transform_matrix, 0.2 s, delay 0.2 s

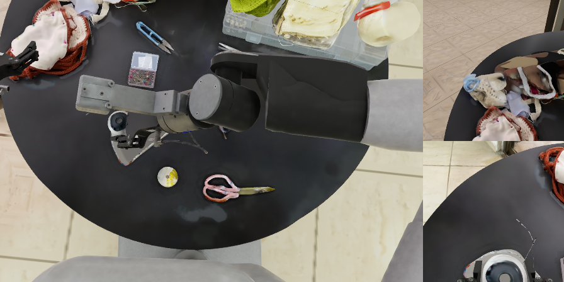R 312 114 156, 8 64 -77, 99 -11 0, 44. L 457 318 154, 82 -12 -56, -15 -99 -1, 70. Camera 141 -15 841, 20 -4 -98, 0 -100 4
right matrix: 0.084 0.994 0.076 0.312 0.762 -0.113 0.638 0.114 0.643 0.005 -0.766 0.156; gripper: 0.044
left matrix: 0.552 -0.154 0.819 0.457 -0.096 -0.988 -0.121 0.318 0.828 -0.012 -0.561 0.154; gripper: 0.070

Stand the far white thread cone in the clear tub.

right matrix: 0.085 0.994 0.074 0.311 0.760 -0.112 0.640 0.114 0.644 0.002 -0.765 0.132; gripper: 0.000
left matrix: 0.552 -0.154 0.820 0.457 -0.097 -0.988 -0.120 0.318 0.829 -0.013 -0.560 0.154
